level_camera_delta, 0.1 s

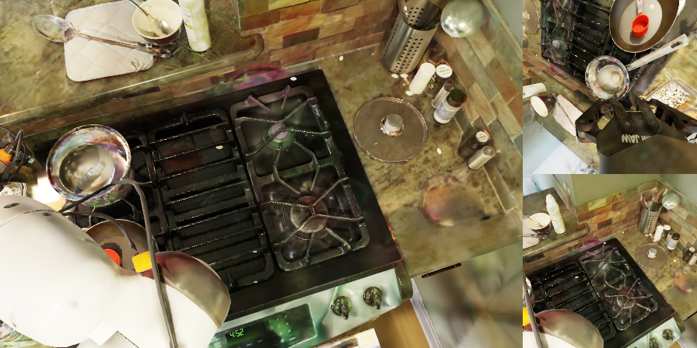R -448 787 313, 27 93 24, -70 36 -62, 34. Camera 1041, 0 93 36, 100 0 0

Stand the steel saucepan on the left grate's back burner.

R499501500500500500501
